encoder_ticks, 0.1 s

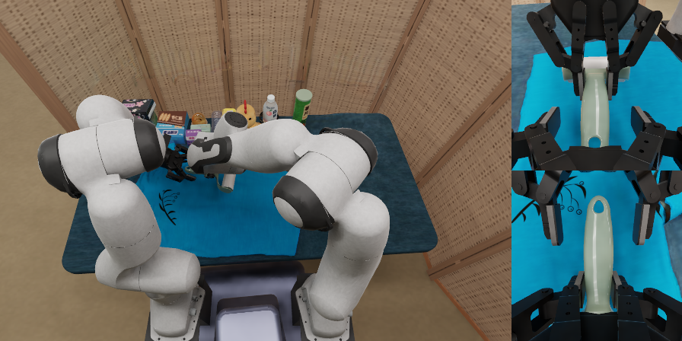R joints 52 11 -9 -132 39 155 -119, 409 161 144, 4 37 -93, 99 -11 0, 24. L joints -6 13 26 -136 -56 100 108, 415 213 148, -9 -85 -52, -99 11 0, 72. Camera -186 -17 1094, 53 0 -85, 1 -100 0
2643,2171,1950,540,2493,3813,696,24,1980,2190,2346,497,1414,3191,3282,72

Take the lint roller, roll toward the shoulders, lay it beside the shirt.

2643,2171,1950,540,2493,3813,696,0,1980,2190,2346,497,1414,3191,3282,32
